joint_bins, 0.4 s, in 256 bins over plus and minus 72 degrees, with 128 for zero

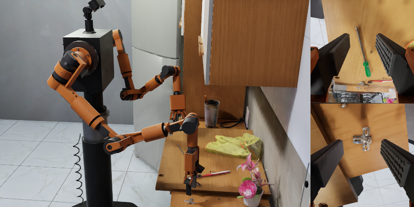R joints 143 -70 -91 -59 14 112 9, 541 -449 62, 2 0 -100, -31 -95 -1, 53. L joints -109 -115 123 -99 -3 112 -140, 464 46 118, 9 -34 -94, 98 20 2, 38. Camera 536 -1772 932, -11 93 -34, 99 11 0

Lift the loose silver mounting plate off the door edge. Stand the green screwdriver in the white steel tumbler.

128 128 128 128 128 128 129 192 131 128 139 136 129 112 100 139
